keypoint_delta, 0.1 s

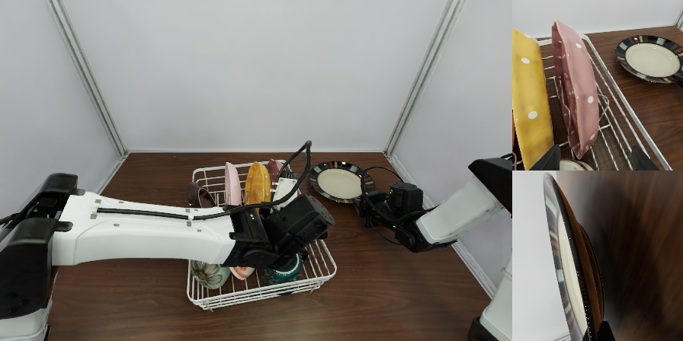R 324 547 516, -24 44 87, 10 90 -42, 4. L 72 420 364, 21 46 86, 97 -3 -22, 55. Camera 582, 0 63 77, 100 0 0

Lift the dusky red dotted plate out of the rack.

R499518497504508498503499502 L500500500500500500500500500
